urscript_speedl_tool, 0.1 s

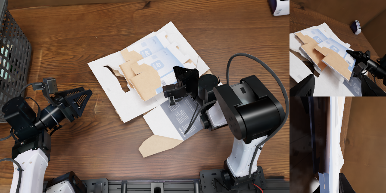R 58 806 384, -52 29 81, -15 -96 25, 6. L -232 676 255, 68 21 70, 64 -65 -42, 51. Camera 870, -7 94 33, 100 7 0

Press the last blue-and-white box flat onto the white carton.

speedl(in_tool([-0.003, -0.002, -0.002, 0.00, 0.00, 0.00]), a=5) # right
rq_move(255) # right
speedl(in_tool([0.000, 0.000, 0.000, 0.00, 0.00, 0.00]), a=5) # left
rq_move(129) # left
